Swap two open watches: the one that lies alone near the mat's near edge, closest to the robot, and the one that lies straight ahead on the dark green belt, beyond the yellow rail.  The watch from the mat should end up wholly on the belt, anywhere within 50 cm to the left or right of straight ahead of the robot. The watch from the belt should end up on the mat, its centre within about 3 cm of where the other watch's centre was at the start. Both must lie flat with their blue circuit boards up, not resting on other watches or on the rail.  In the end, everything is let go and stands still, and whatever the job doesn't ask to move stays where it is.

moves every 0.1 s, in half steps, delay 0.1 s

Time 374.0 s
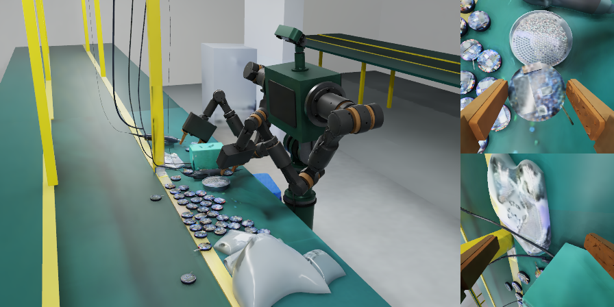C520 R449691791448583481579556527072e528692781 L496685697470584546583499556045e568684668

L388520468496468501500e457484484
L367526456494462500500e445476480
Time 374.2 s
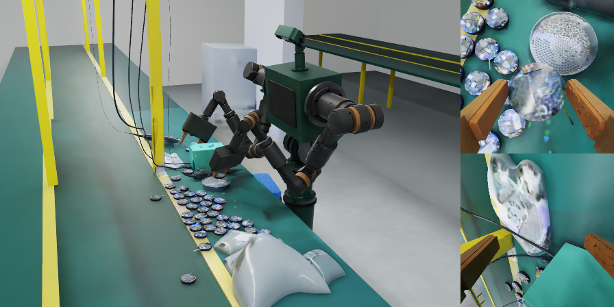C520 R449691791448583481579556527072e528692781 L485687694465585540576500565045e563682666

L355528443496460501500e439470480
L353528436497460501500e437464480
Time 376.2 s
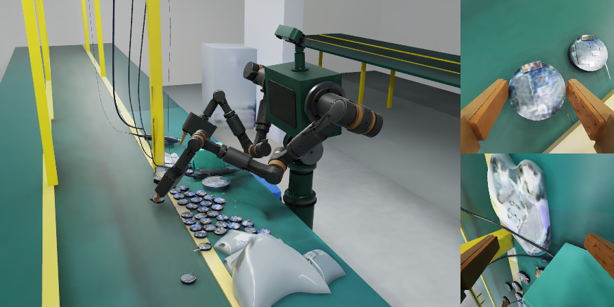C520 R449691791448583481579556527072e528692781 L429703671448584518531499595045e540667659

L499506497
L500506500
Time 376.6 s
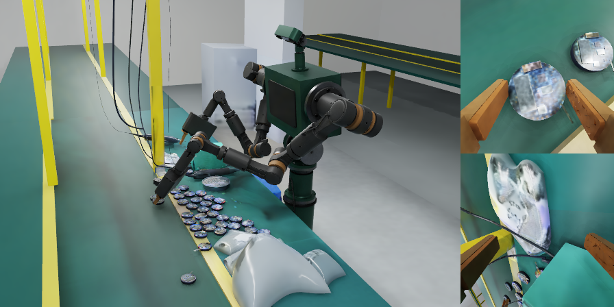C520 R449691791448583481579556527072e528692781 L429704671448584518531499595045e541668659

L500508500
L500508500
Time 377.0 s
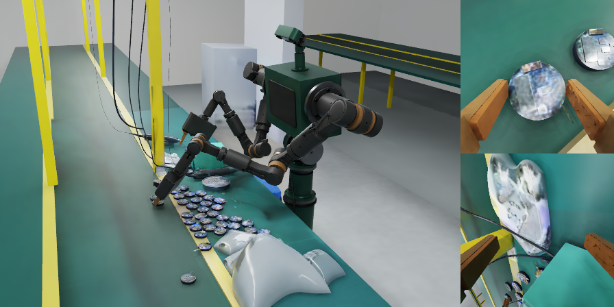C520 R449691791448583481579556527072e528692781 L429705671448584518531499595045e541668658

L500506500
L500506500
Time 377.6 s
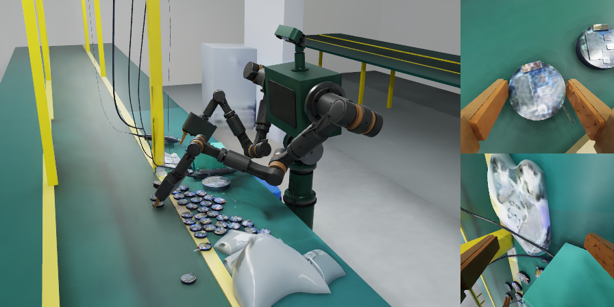C520 R449691791448583481579556527072e528692781 L429707671448584518531499595045e541668658

L500506500
L501504498
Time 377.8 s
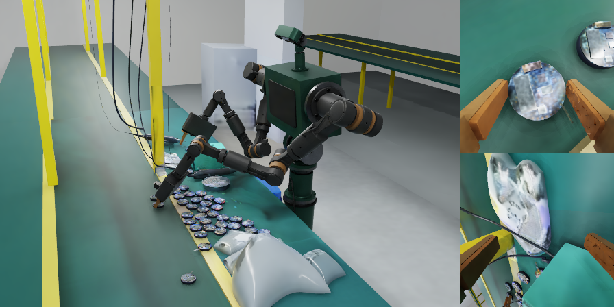C520 R449691791448583481579556527072e528692781 L429707671448584518531499595045e541669658

L501504498
hold
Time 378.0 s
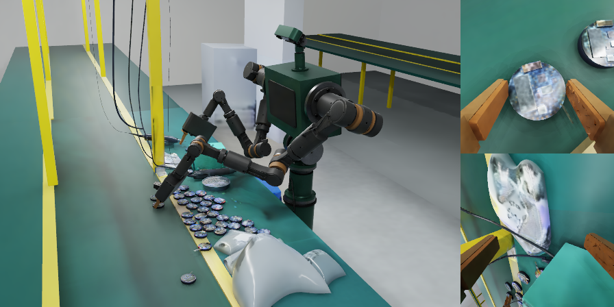C520 R449691791448583481579556527072e528692781 L429708671448584518531499595045e541669658

hold
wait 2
L500500500500500500520
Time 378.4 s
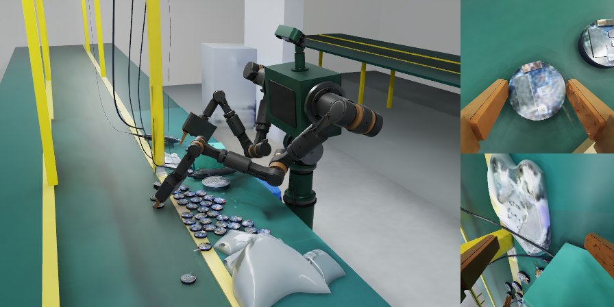C520 R449691791448583481579556527072e528692781 L429708671448584518531499595045e541669658

L500500500500500500520
L500500500500500500513
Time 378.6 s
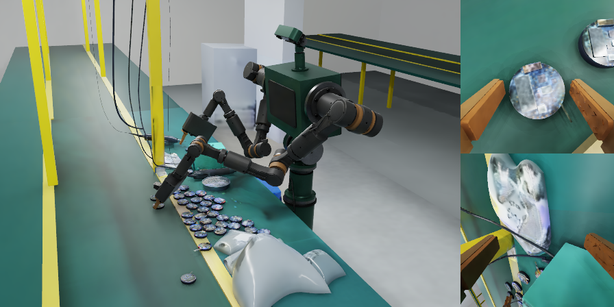C520 R449691791448583481579556527072e528692781 L429708671448584518531499595057e541669658

hold
hold
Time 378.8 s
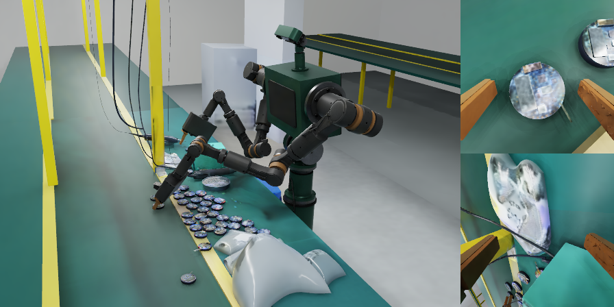C520 R449691791448583481579556527072e528692781 L429708671448584518531499595065e541669658

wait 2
L499484504
L498466506
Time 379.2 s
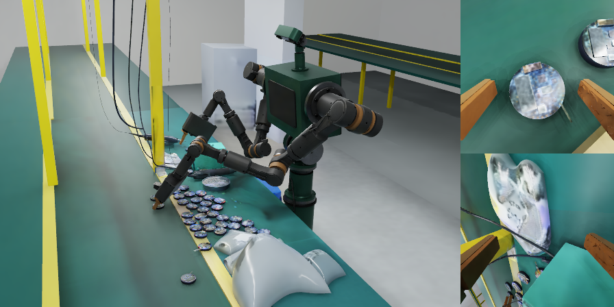C520 R449691791448583481579556527072e528692781 L429708671448584518531499595065e541669658

L486452540500492500500
L473444575500484500500
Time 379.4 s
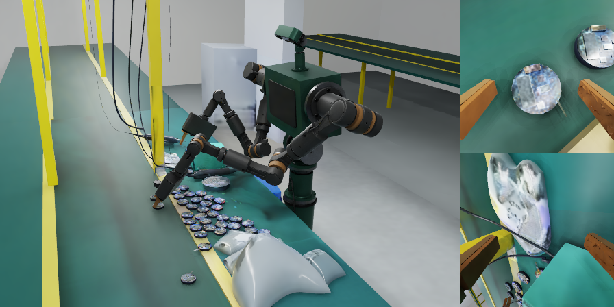C520 R449691791448583481579556527072e528692781 L429705672449584517529499596065e540667659

L471438592499484502500
L472438590499484502500
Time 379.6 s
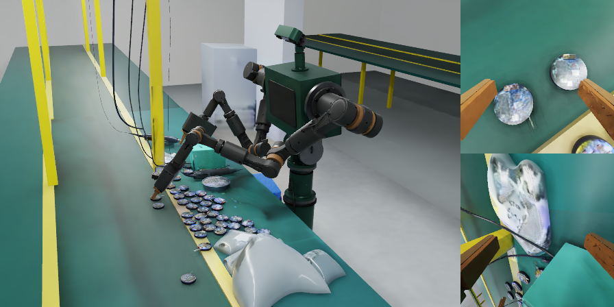C520 R449691791448583481579556527072e528692781 L427701678448584514524499597065e538663663

L484464551500492500500e478462509
L495484515e490490492
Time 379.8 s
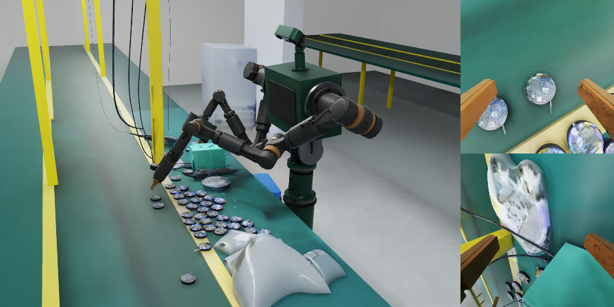C520 R449691791448583481579556527072e528692781 L423693689447584511518499598065e535656667

L498498495
hold
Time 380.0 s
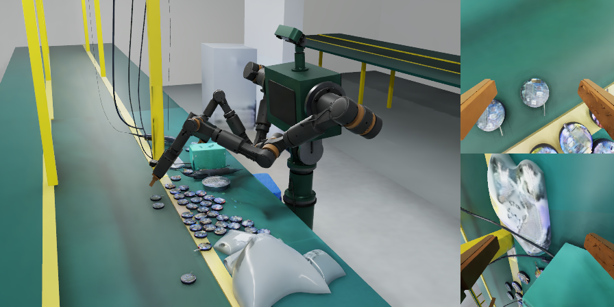C520 R449691791448583481579556527072e528692781 L423692690446584511518499598065e534655667

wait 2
L500512500
L500524500
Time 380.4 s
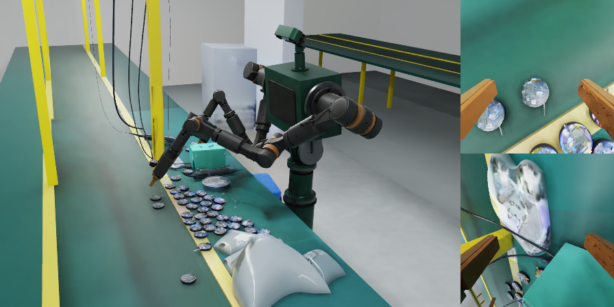C520 R449691791448583481579556527072e528692781 L423692690447584511518499598065e534655666

L503528499
L503526499
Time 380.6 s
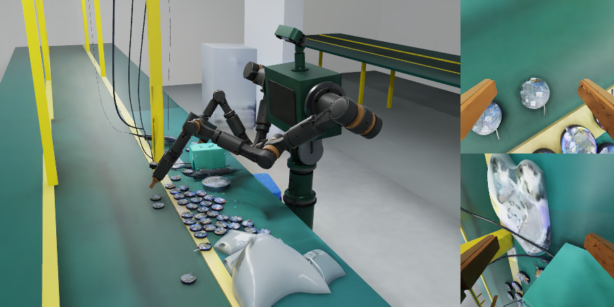C520 R449691791448583481579556527072e528692781 L423694690447584511518499598065e534655666

L501524498e499516478
L501522498e497516478
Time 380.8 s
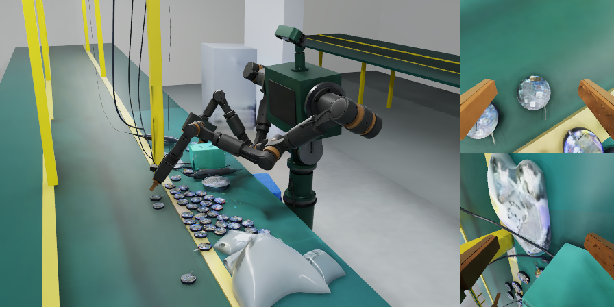C520 R449691791448583481579556527072e528692781 L423698690447584511518499598065e535657665

L500520494
L501516498
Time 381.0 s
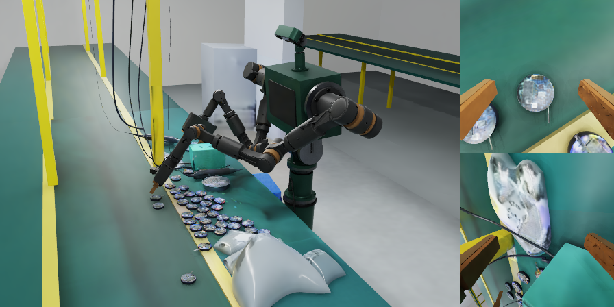C520 R449691791448583481579556527072e528692781 L423700690447584511518499598065e535658663

L503516499
L503514499
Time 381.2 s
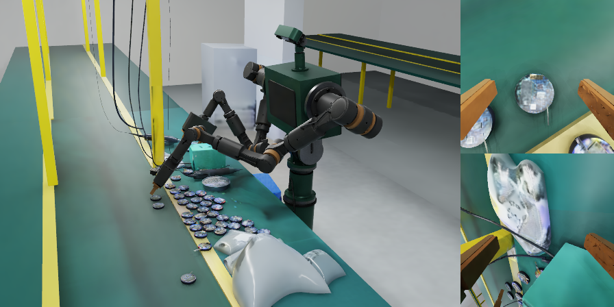C520 R449691791448583481579556527072e528692781 L423701690447584511518499598065e535659663

L500514500
L500512500e497506484
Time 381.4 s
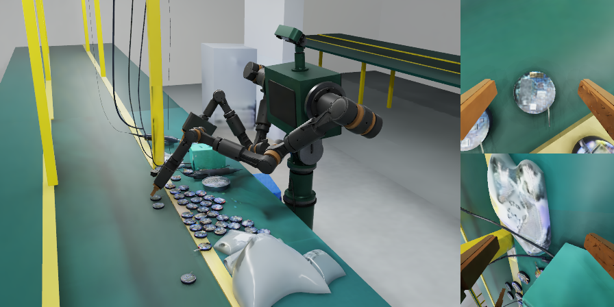C520 R449691791448583481579556527072e528692781 L423703690447584511518499598065e535659662

L501508498e497506484
L499508496
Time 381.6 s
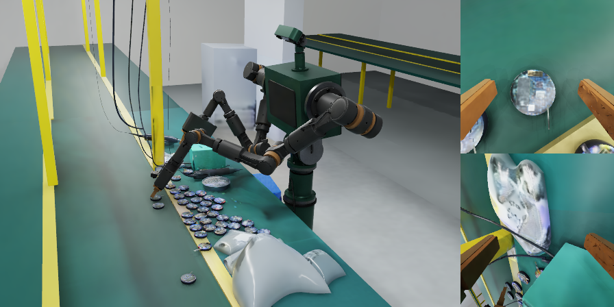C520 R449691791448583481579556527072e528692781 L424704690447584511518499598065e535660661

L500508500
L500508500
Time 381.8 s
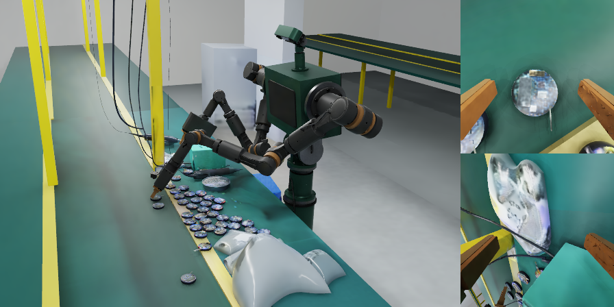C520 R449691791448583481579556527072e528692781 L423705690447584511518499598065e535660661

L500506500
L500506500
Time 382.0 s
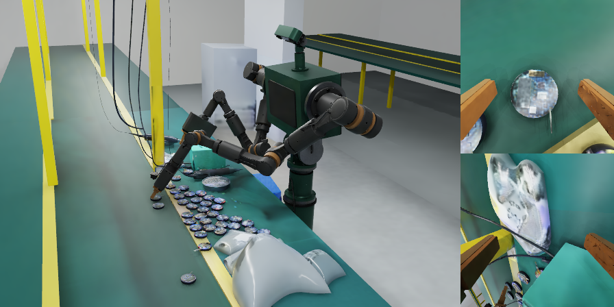C520 R449691791448583481579556527072e528692781 L423705690447584511518499598065e535660661

L501506498
L501506498
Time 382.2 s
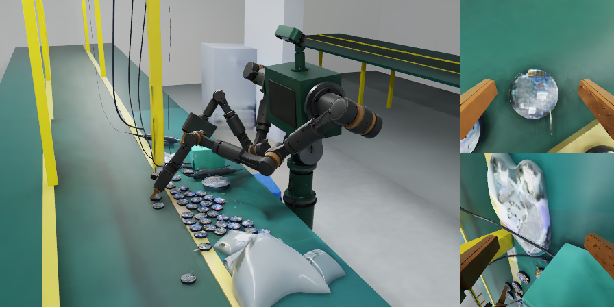C520 R449691791448583481579556527072e528692781 L423706690447584511518499598065e535660661

L500506500
L500506500
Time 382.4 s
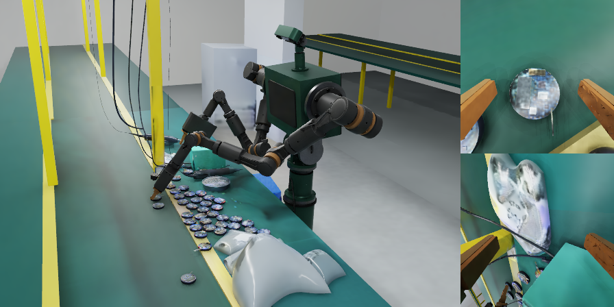C520 R449691791448583481579556527072e528692781 L423706690447584511518499598065e535661660

L500506500e496504488
L500506500e497504486
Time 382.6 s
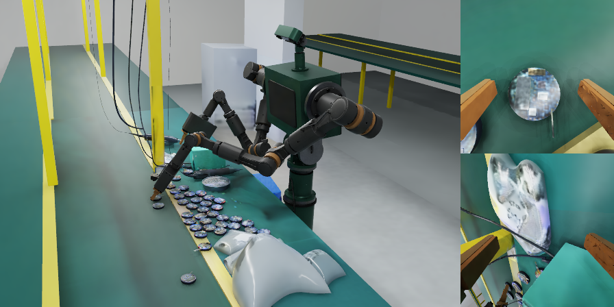C520 R449691791448583481579556527072e528692781 L423707690447584511518499598065e535661660

L499504497
L501504498
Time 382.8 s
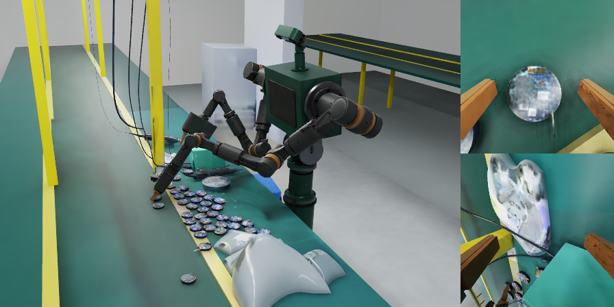C520 R449691791448583481579556527072e528692781 L423708690447584511518499598065e535661659

L501504498
L500506500
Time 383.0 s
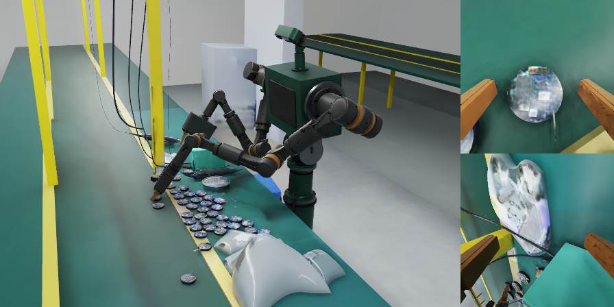C520 R449691791448583481579556527072e528692781 L423708690447584510518499598065e535661659

L500506500
hold
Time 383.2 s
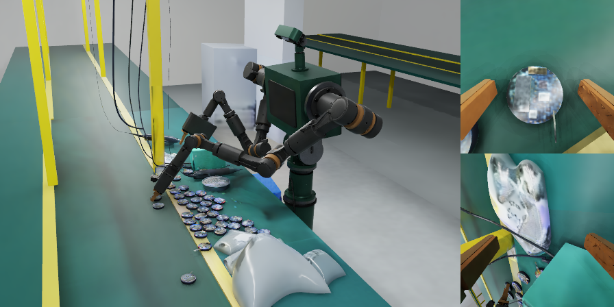C520 R449691791448583481579556527072e528692781 L423708690447584511518499598065e535661659

hold
hold
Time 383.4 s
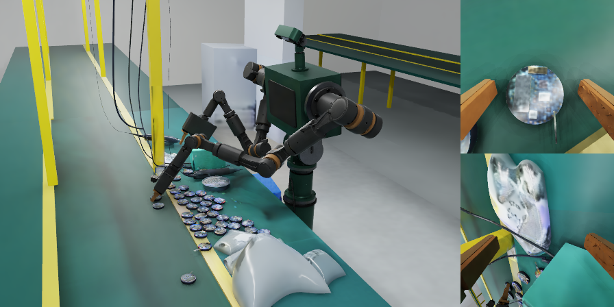C520 R449691791448583481579556527072e528692781 L423709690447584511518499598065e535661659

hold
L500500500500500500495
L500500500500500500495
L500500500500500500493
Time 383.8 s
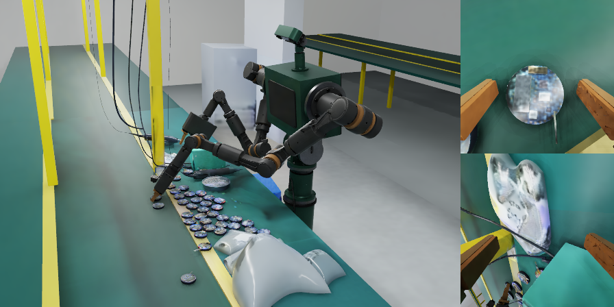C520 R449691791448583481579556527072e528692781 L423709690447584511518499598062e535661659

L500500500500500500493
L500500500500500500493
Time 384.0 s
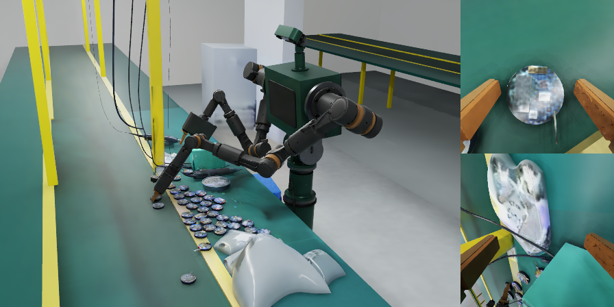C520 R449691791448583481579556527072e528692781 L423709690447584511518499598058e535661659

L500500500500500500493
L500500500500500500493
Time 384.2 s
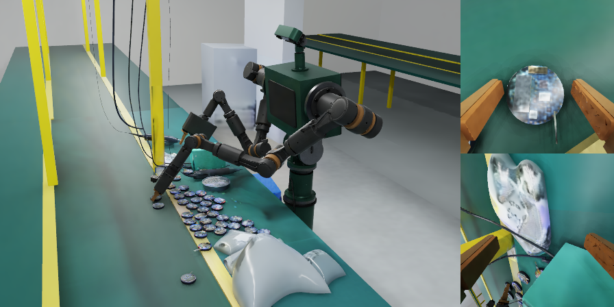C520 R449691791448583481579556527072e528692781 L423709690447584511518499598052e535661659

L500500500500500500493
L500498500500500500493
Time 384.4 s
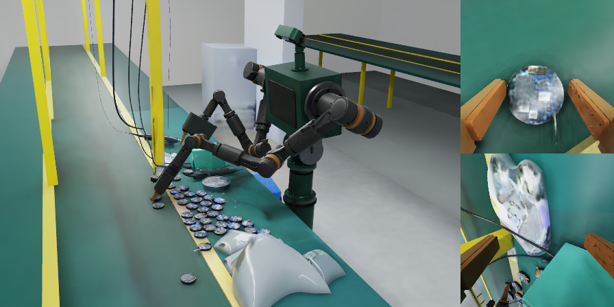C520 R449691791448583481579556527072e528692781 L423709690447584511518499598048e535661659

L500500500500500500493
L500500500500500500493
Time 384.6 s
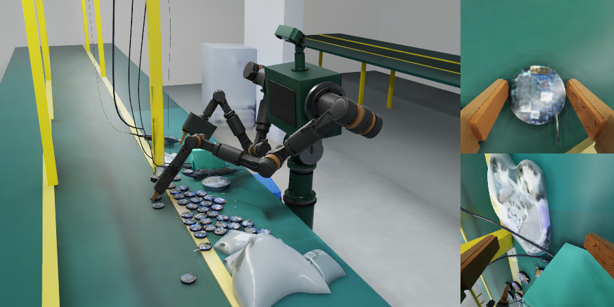C520 R449691791448583481579556527072e528692781 L423709690447584511518499598045e535661659

L500500500500500500495
L500500500500500500495
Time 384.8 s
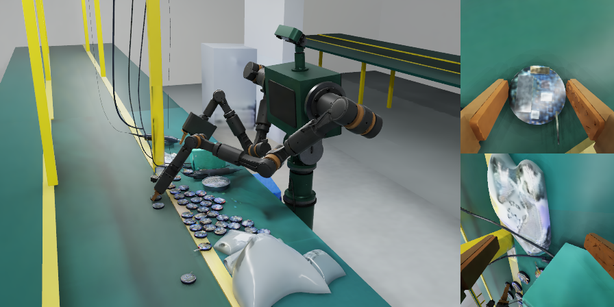C520 R449691791448583481579556527072e528692781 L423709690447584511518499598045e535661659

L500478500500500500506
L500456500
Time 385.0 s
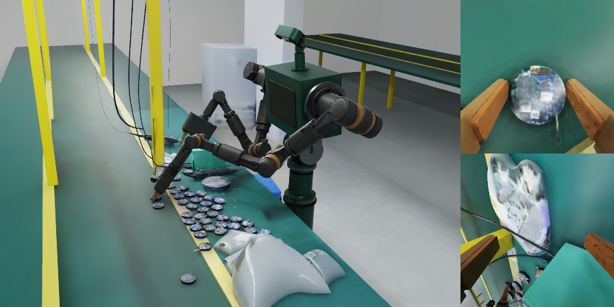C520 R449691791448583481579556527072e528692781 L423708689447584510518499598045e535661659

L512432502500504500500
L526414505500508500500
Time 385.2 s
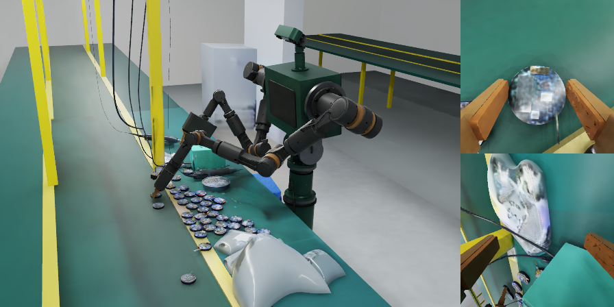C520 R449691791448583481579556527072e528692781 L424703689447584510518499598045e534661659

L555418511501514503500
L582426515501520503500
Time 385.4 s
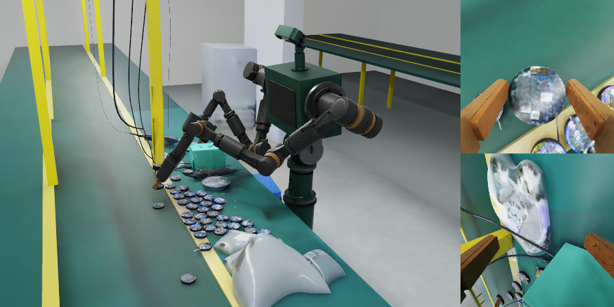C520 R449691791448583481579556527072e528692781 L428693689447584512522500598045e536661660

L554466511503512499500
L513494505
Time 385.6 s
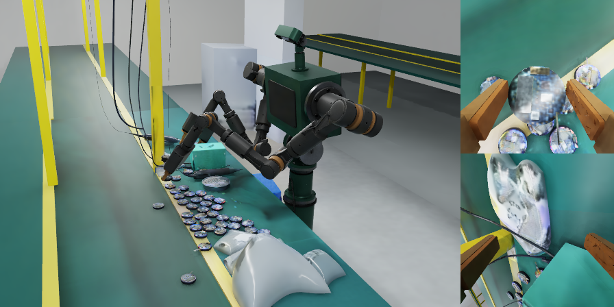C520 R449691791448583481579556527072e528692781 L436687691448584516529500596045e539664662

hold
hold
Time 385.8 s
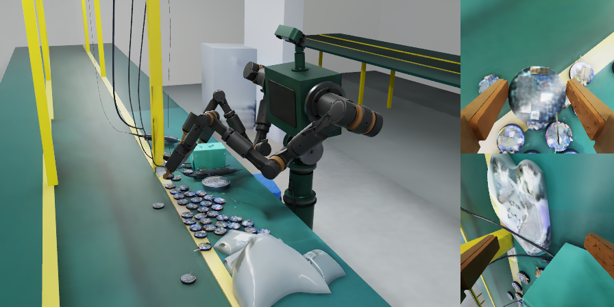C520 R449691791448583481579556527072e528692781 L436686691448584517529499596045e539665662

hold
L506502500498504499500e503506499
L527510501498512499500e514518497
L556520503497522497500e530538494
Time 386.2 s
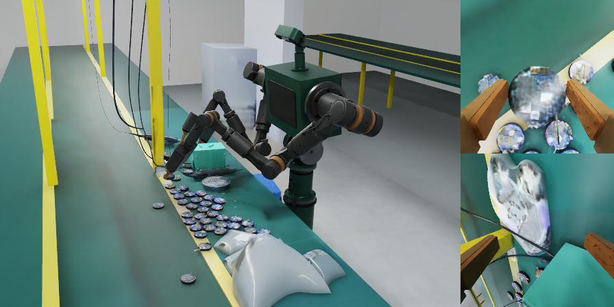C520 R449691791448583481579556527072e528692781 L438686692449584518532499595045e540666662

L587532506496530494500e544550490
L612536513498538495500e559560489
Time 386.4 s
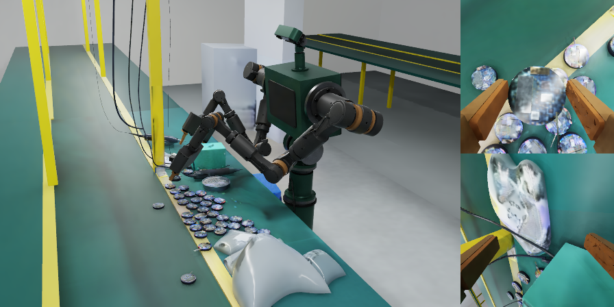C520 R449691791448583481579556527072e528692781 L445689692452585521541500591045e543670661

L636538519498548495500e572566490
L652534521499554496500e582564491
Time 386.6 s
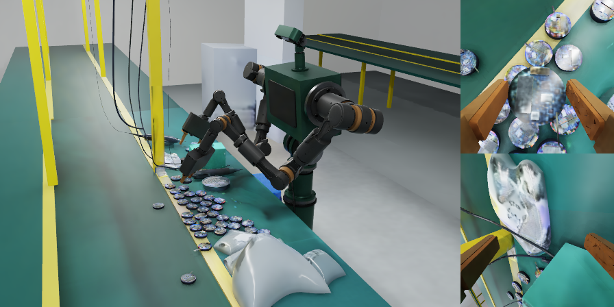C520 R449691791448583481579556527072e528692781 L458692693457586527555501584045e550676660

L662528522503556499500e587560493
L665520521504556499500e591554495
